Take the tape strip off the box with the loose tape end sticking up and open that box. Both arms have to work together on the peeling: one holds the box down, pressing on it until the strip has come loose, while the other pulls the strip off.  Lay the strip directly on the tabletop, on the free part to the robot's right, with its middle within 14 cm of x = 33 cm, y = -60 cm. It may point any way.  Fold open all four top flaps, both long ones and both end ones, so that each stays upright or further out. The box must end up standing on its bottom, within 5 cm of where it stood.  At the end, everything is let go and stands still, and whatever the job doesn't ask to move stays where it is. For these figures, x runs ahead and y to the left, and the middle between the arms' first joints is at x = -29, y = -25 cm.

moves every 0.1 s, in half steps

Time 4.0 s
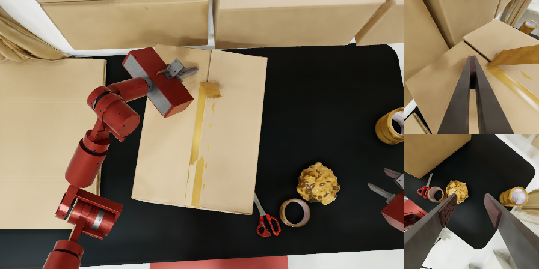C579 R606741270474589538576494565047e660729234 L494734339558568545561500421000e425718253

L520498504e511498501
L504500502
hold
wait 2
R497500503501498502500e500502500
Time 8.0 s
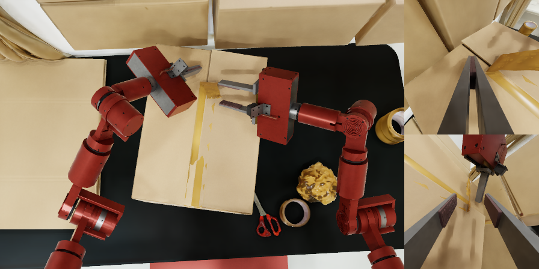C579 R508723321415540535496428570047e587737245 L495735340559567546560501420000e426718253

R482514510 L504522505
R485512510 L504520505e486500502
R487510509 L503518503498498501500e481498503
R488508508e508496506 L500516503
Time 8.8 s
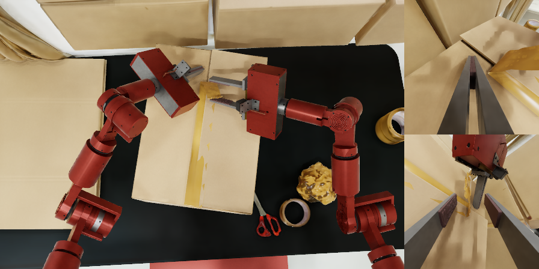C579 R503727324415540536496428570047e586736246 L497739341559566547561501421000e424719253

R493506504 L499512496e480502501
R494504505 L497512497
R494504505 L496514495
R495502504 L496512495
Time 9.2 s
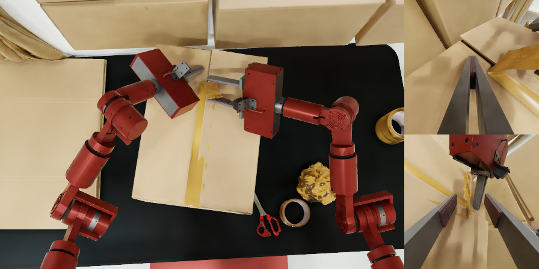C579 R502728325415540536496428570047e586736246 L497739341559565547561502421000e422720253

R496502501e511496506 L497514497
Re511498506 L496516495
L498516494e484502500
R500500503 L498516494e484500500
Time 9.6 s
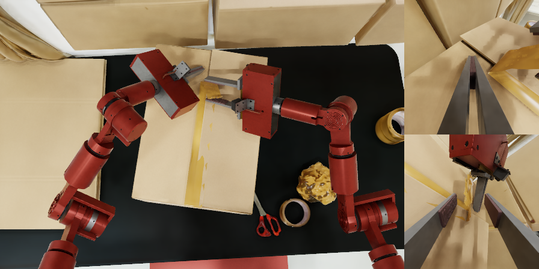C579 R500728325415540535495428569047e587736246 L497739341559565548561502421000e421720253

R498500501 L496516495
R498502501 L496518495
L498518494
L498520494
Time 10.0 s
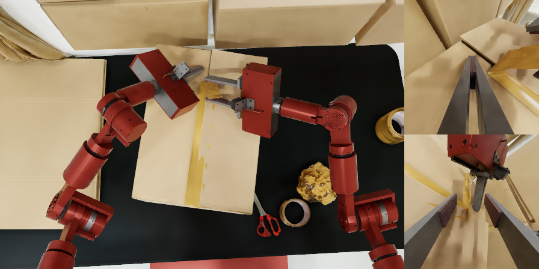C579 R500728325415539535496428569047e587736246 L497739341560564548561502421000e420720253

L498522494
R498502501 L498522494
L496522493
L496522493e489504499
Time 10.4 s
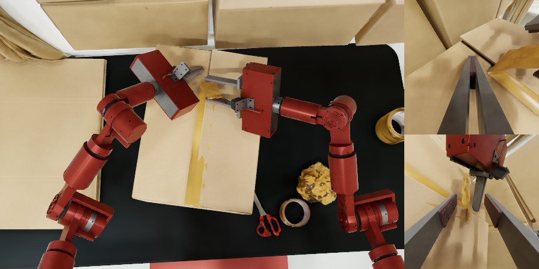C579 R500729326415540535496428570047e587736246 L497740341560564549561502421000e419720252

R498500501 L496524493e487502500
Re508496506 L496524493
Re510496505 L498524494
L498524494
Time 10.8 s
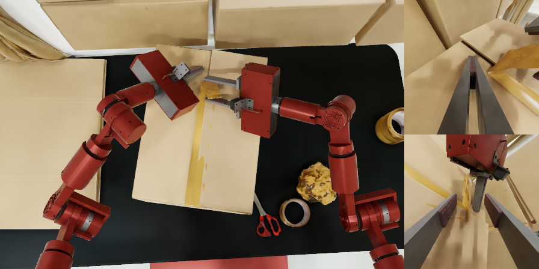C579 R500729325415540535495428569047e588736247 L497740341560564549561502421000e418720253

L496522493
L496522493
L496522493
L498522494
L498522494
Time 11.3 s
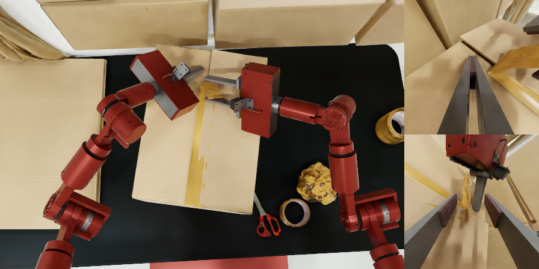C579 R500729326415540535495428569047e588736247 L497740341560563549561502421000e418720253

L496522493
L496524493
L496522493
L498522494
L498522494
L496522493
R500500500500500500460 L496524493
R500500500500500500460 L496524493
R500500500500500500468 L496522493
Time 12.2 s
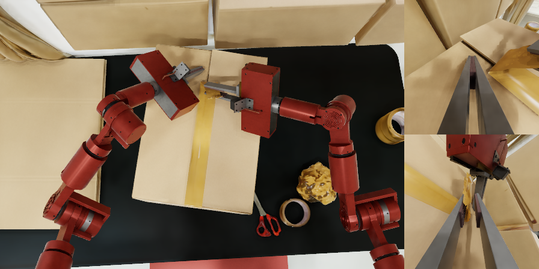C579 R500729325415540535495428569009e588736247 L497740341560563549561502421000e418720253

R500502500500500500487 L496522493
R498500501500500500494 L496524493
R500498500500500500494 L496524493
R500486500506500500494 L496524493
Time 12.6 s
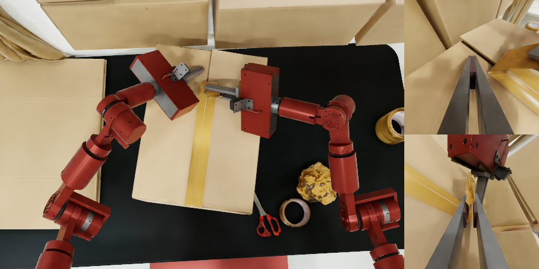C579 R500729325415540535495428569006e588736247 L497740341560563549561502421000e418720253

R502476499510500499494 L496524493
R502472499513500500494 L496524493
R502472499514498498494 L496524493
R500468497516498500494 L498522494
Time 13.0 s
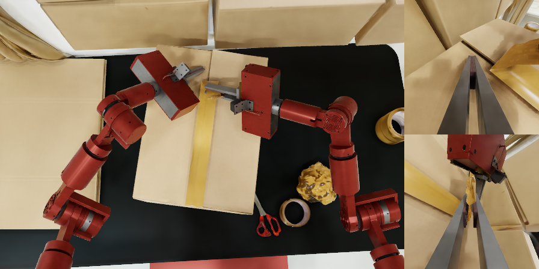C579 R500726325416539537493423564006e588736247 L497740341560563549561502421000e418720252

R500472497513500502494 L496522493
R502470499510500502494 L495520494
R503480500507502502494 L493520492
R503480500507502502494 L493520492
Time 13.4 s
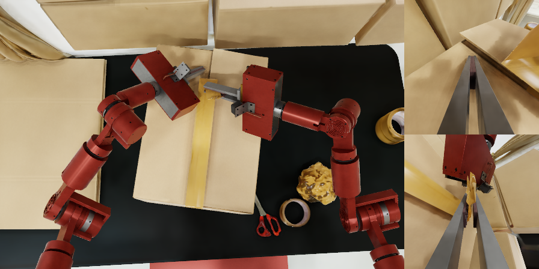C579 R500720323415534539494419558006e588736246 L497740342560563549561502421000e418720252

R503486500507500502494 L493520492
R503488500 L495520491
R504488502 L495520491
R503488503503502500494 L493520492e490498501
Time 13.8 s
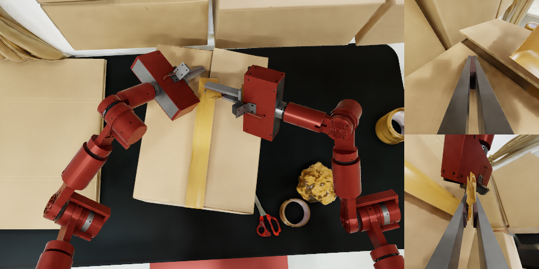C579 R500718323414533540495418557006e588737246 L497740342560563549561502421000e418720252

R501488504 L495520494e490498501
R503488503 L493520492
R501488502 L495520491
R503488500 L495520491
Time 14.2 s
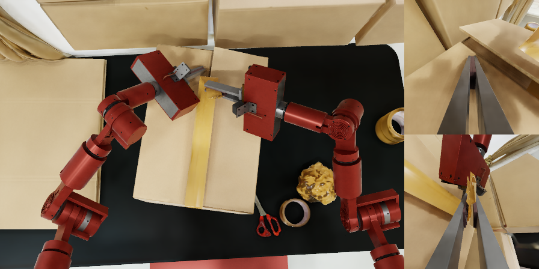C579 R500716323415533540495417556006e588736247 L497740342560563549561502421000e417720253

R504486502 L493520492
R509490495497500500494 L493520492
R512492490493500498494 L496520493
R512496487490500498494 L495522494
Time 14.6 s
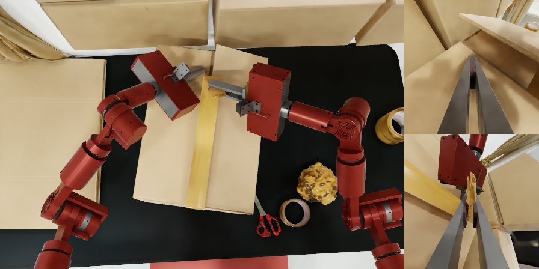C579 R502713322415534540495419558006e589735248 L497740341560563549561502421000e417720253

R511498485492500499494 L493520492
R511498488492500499494 L496522493
R509498489492500499494 L495522494
R506500492 L493520492
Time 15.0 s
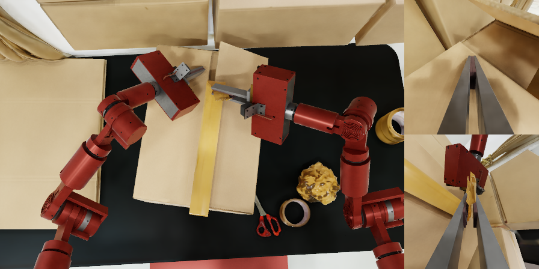C579 R504712319415536538495422563006e590733249 L497740341560563549561502421000e417719253

R502496496492498499494 L496510495
R500490497486500499494 L497498500
R502484499486500499494 L498490501
R500484500486498499494 L498486501
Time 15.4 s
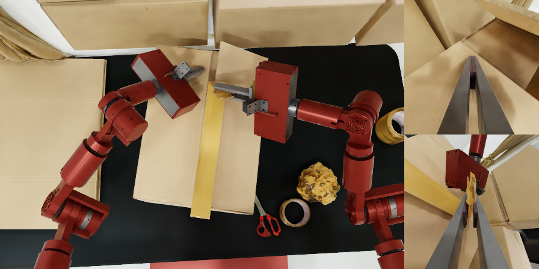C579 R505710319415540535495428570006e590730251 L497740341559566547561501421000e418717254

R499490498492500499494 L497494500
R499496498
hold
hold
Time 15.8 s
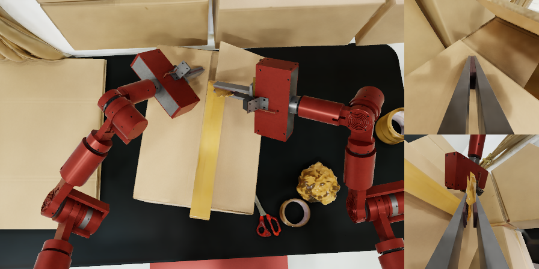C579 R505709319415541534495430571006e590727252 L497740341559567546561501421000e418716254

hold
R511498498498500501494e504500502
R543490495493502504494e517502504
R583480492485508505494e532504507
R621476488483514504494e548504506
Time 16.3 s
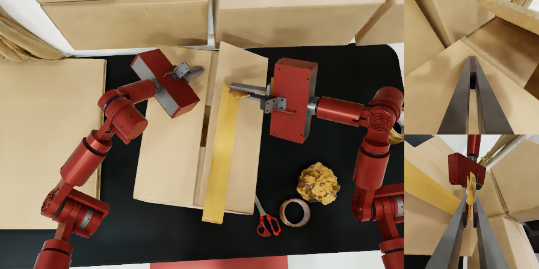C579 R517706318416541535500435576006e594728253 L497740341559567546561501421000e418716254

R651478479480516504494e558506506
R670484470479520503494e566506504
R676492459479524503494e569508501
R671502453480526501494e570508498
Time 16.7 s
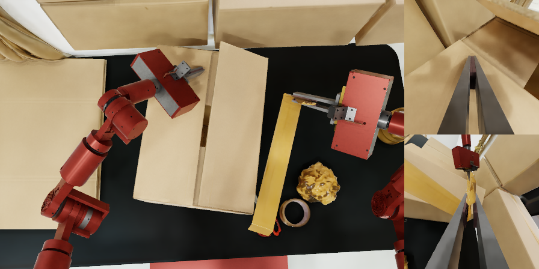C579 R552703310421545540514449585006e607729254 L497740341559567546561501421000e418716254

R658510451480528498494e566504496
R633512452483526499494e557502496
R601512461487520498494e543502495
R560510475493512498494e526500496
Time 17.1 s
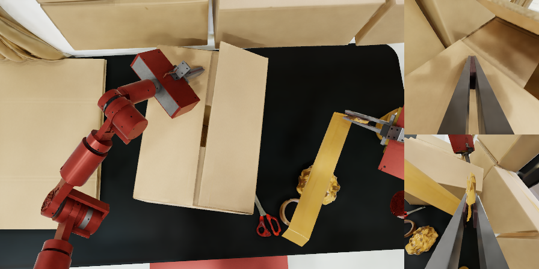C579 R577706302428551548527458586006e618730253 L497740341559567546561501421000e418716254

R523504490e509500498
R504502499
hold
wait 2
R498500504e500500500
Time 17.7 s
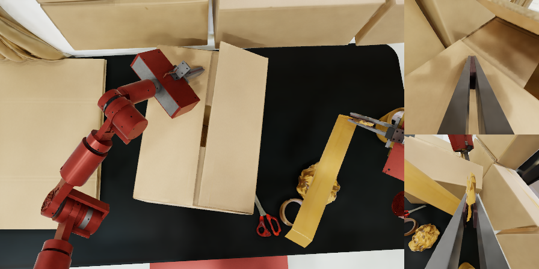C579 R579706301429551548528458586006e619730252 L497740341559567546561501421000e418716254

R498500520503498503494e500504497
R498502541505498506494e503510495
R498508559505498509494e503514492
R503516577508500509494e504516489
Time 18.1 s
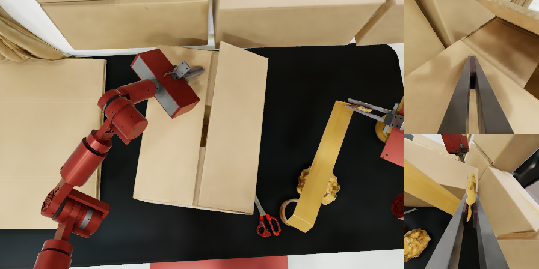C579 R578706311426545549529456585006e619732251 L497740341559567546561501421000e418716254

R509530593509502511494e504520486
R516548605511506509494e507524484
R524570614510510505494e508524482
R531594616507512502494e508524482
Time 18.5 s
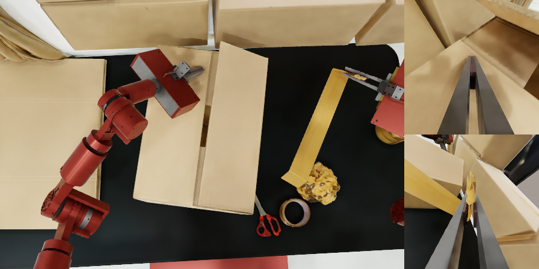C579 R582718334426537556536451579006e620737248 L497740341559567546561501421000e418716254

R538616609507516499494e507524481
R546636600505518493494e506526479
R552656585502518487494e507522481
R555664567501518483494e507522481
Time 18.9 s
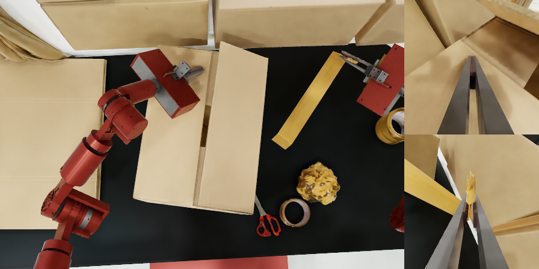C579 R592747355437539567542445572006e622742244 L497740341559567546561501421000e418716254

R552668545497516481494e507522481
R549660529496514480494e506518482
R544644512496512480494e504516483
R537620500496508483494e504514486
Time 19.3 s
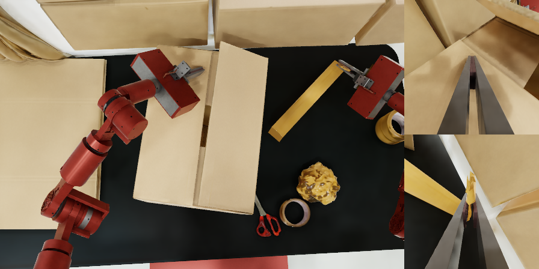C579 R602780360450549571541441570006e623746241 L497740341559567546561501421000e418716254

R526592496495506485494e505510490
R516552497498504491494e503506495
R506520498e500502497
R503504500
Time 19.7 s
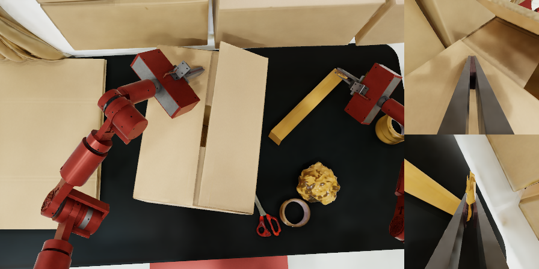C579 R605790360454553571539440570006e623747239 L497740341559567546561501421000e418716254

hold
hold
hold
R500500500500500500534 L508492493498500501500
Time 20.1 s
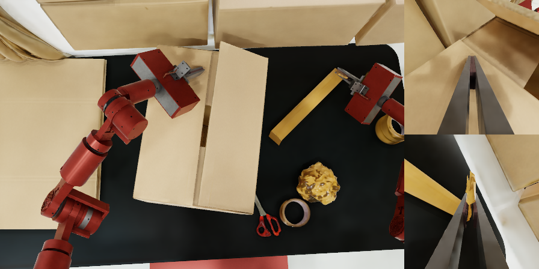C579 R605790360454553571539440570012e623747239 L497740341558567546561501421000e419716254

R500500500500500500534 L514486485497502503500
R500500500500500500522 L517484483495502504500
L517480483495502504500
L518478484495502504500
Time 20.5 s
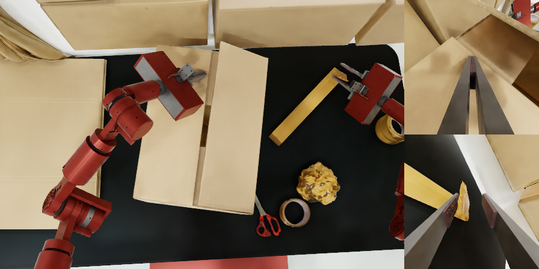C579 R605790360454553571539440570039e623747239 L499738337556572542560500420000e421712255

L518480484
L520484483497502503500
L518488482495502504500
L521488482495502504500
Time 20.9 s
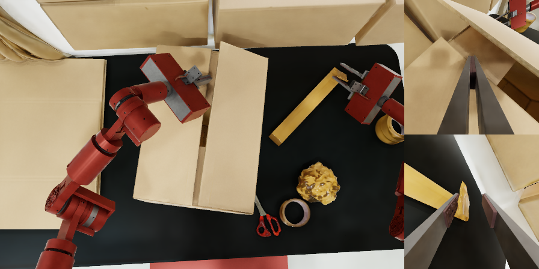C579 R605790360454553571539440570039e623747239 L502736334554575539559499419000e424709256

L523488480495502504500
L523486480495502504500
L521488482495502504500
R503494495 L519482489
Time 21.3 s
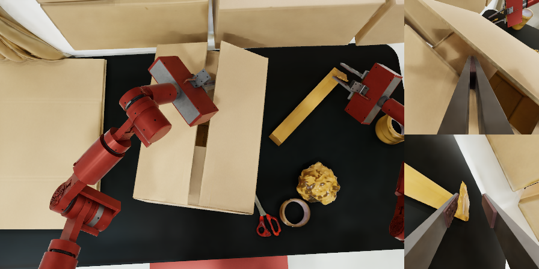C579 R605790360454553571539440570039e623747239 L506734330552578536558498419000e428705256

R505490490 L520476496
R506490489 L520474499503498497500
R506490489 L520474499
R506488489 L520474499
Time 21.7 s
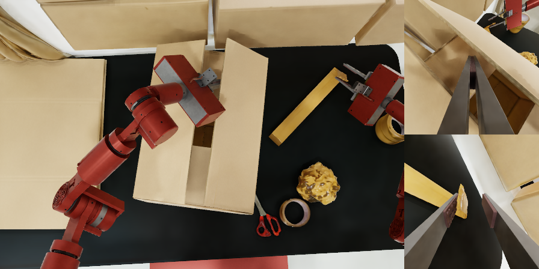C579 R606787358454553572539440569039e624749237 L509729329552577536559499419000e430702257

R506490489 L521472497502500496500
R506490489 L521472497
R506490489 L520474499
R505494493 L513482500
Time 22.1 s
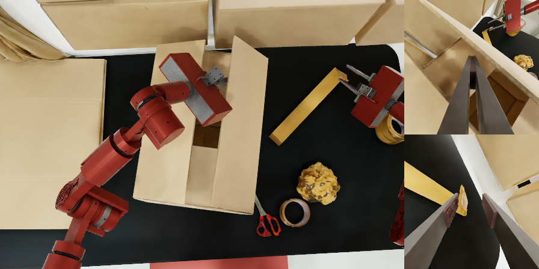C579 R607785356454553572539440569039e624750236 L513725328552577537559499419000e433698256

R505494493 L514486498502500496500
R506492492 L521482497503498495500
R506490489 L526478496503498495500
R506488489 L526478496503498495500
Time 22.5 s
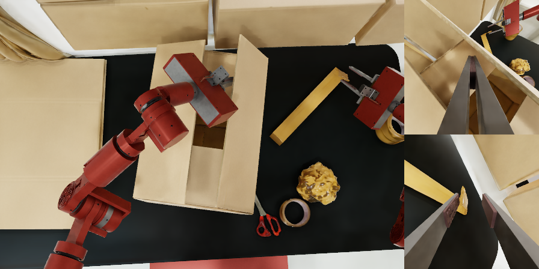C579 R609783354454553572539440569039e625751234 L516722328554575538560498420000e434698256

R506490489 L526480496505498493500
R506490489 L526478496505498493500
R506490489 L526478496503500495500
R506490489 L526478496503500495500
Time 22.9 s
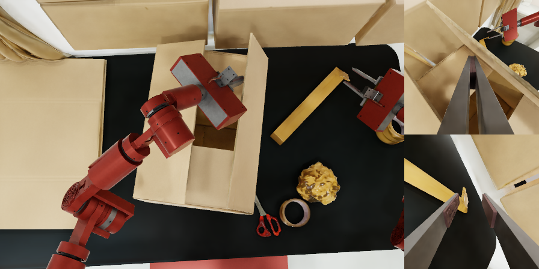C579 R610780352454553572539440570039e626752233 L521718327556572541561497420000e436698256

R506482492 L526482496503498495500
R503474495 L527486495505498493500
R502472496 L530488495505498493500e500498500
R503472495 L529488497503498495500e501496502
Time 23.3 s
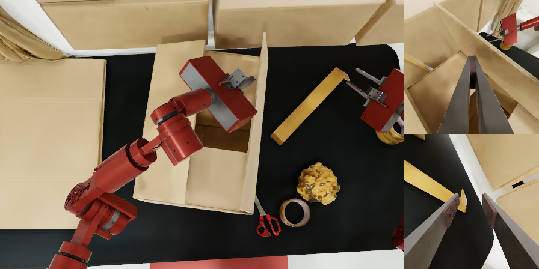C579 R611776350454553571539440570039e627752233 L527716326558569543562497421000e438698256

R505472496 L530486495506498495500
R503472497 L530486495505498493500
R502472496 L530488495505500493500
R502474496 L527488495505500493500
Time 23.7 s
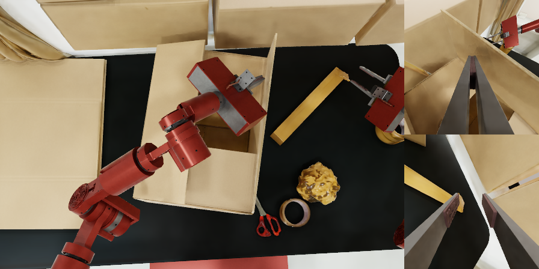C579 R611770349454553571539440570039e628751233 L532714325560565547563498422000e440699255

R503474495 L529494494503498495500
R505472496 L532496494503498495500
R503472497 L532498494505498493500e504502499
R502472496 L530498495505498493500e503502500
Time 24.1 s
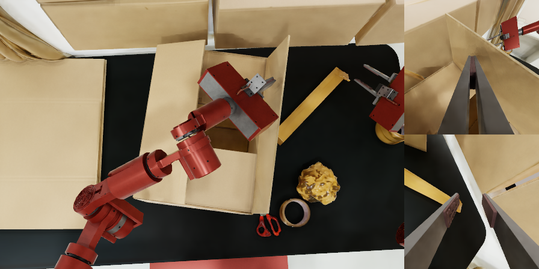C579 R612764348454553571539440570039e629750234 L538713324561562549564498423000e442700254

R503472495 L532498494505500493500
R505472496 L530498495503500495500
R503472497 L532498494503498495500
R502474496 L532498494505498493500
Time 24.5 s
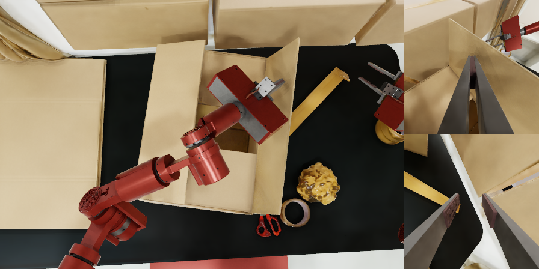C579 R612758347454553571539440570039e629749236 L544714324563558552565497424000e444701254

R500484497 L520500496
R502482499 L499488498
R503476497 L487476500
R505472496 L486474502
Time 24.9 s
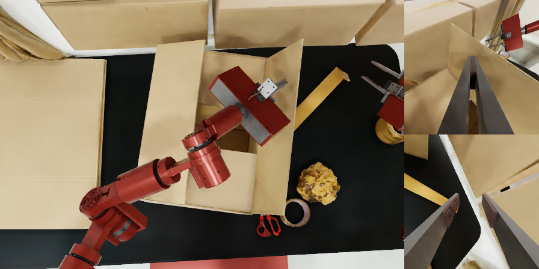C579 R613754347454553571539440570039e630747237 L544712323564557552565497424000e444702254

R503472495 L484476503
R503472495 L486474502
R502472496 L486474502
R503472497 L484474503
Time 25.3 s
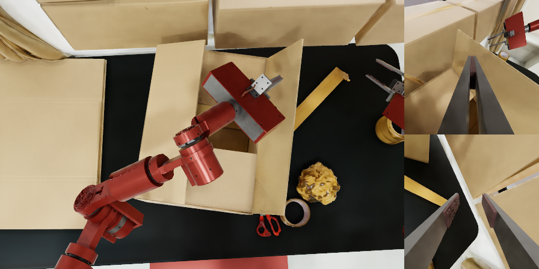C579 R613748346454553571539440570039e631745238 L540707324563557552565497424000e442699255

R503472497 L484474503
R502484499 L493482501
R502496499 L500492500
hold
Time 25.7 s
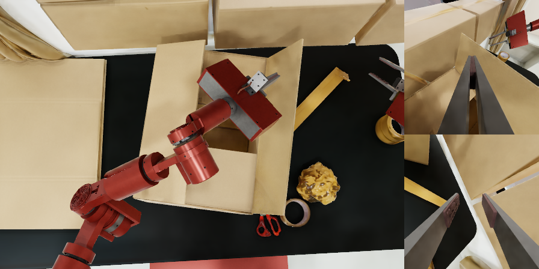C579 R614745345454553571539440570039e632744239 L538705324564557552565497424000e441698255

hold
L497506500498498501500e500502500
L486526499494490505500e502506499
L467550499491480511500e502514499
L452570499487472516500e503520497
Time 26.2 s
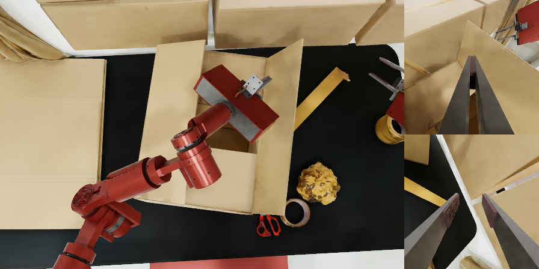C579 R614745345454553571539440570039e632744239 L533712324554563555573497432000e441700255

L438578498487464516500e503524497
L425576499490458516500e502528496
L418570497493454516500e506530495
L415558494498450513500e508530493
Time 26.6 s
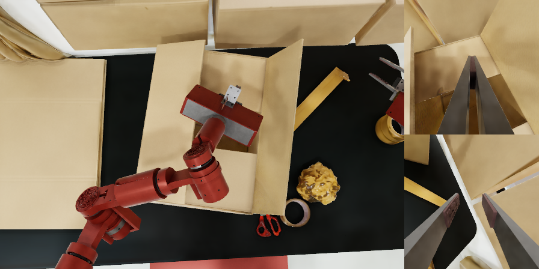C579 R614745345454553571539440570039e632744239 L516727323527572564591502459000e442705254

L420544490502452509500e505528493
L427532489505456506500e505524493
L438522490505462503500e505520493
L455512491506472500500e505516496
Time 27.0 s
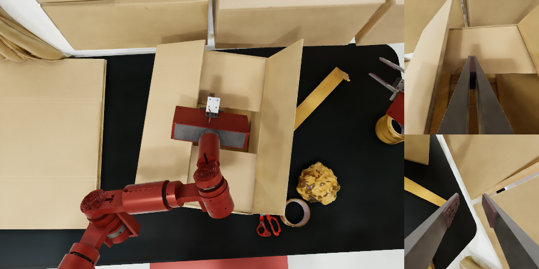C579 R614745345454553571539440570039e632744239 L502734321503570571599507489000e442710253

L475506492504484502500e503510497
L492502497501494502500e502502499
hold
hold
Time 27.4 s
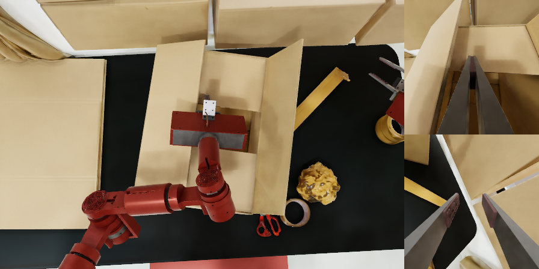C579 R614745345454553571539440570039e632744239 L500734320499570572600507494000e443711252

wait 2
L491492502
L481484503
L479480503e496516495
L479480503502502499500e500522494
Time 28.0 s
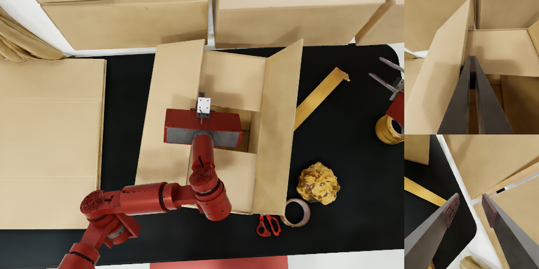C579 R614745345454553571539440570039e632744239 L497731321499569572600507494000e441712252

L480484501
L481482503
L481484503
L481482503
